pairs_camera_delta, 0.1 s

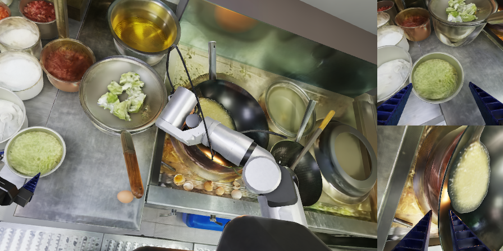R -3 13 948, 7 10 99, 95 -31 -3, 32. L -441 102 673, 15 -44 89, 83 54 13, 103. Camera 963, 35 -34 -87

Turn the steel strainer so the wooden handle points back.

R: position x=+3 y=-2 z=+1 rotation rx=+0.5 ry=+0.5 rz=-0.1 grip=+10
